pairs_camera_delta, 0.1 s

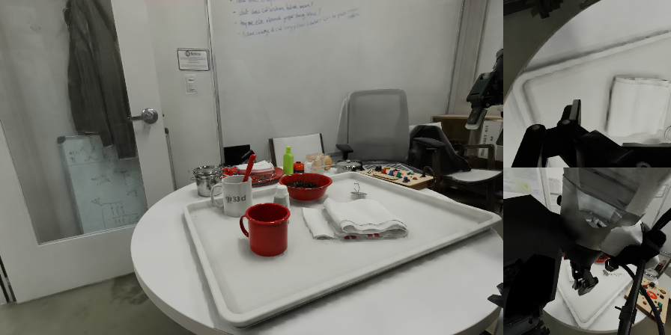R 459 -58 474, -37 93 7, -91 -34 -25, 84. Camera 301, -5 -97 -25

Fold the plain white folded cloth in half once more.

position x=-5 y=+27 z=+40 rotation rx=+1.1 ry=+1.2 rz=+6.8
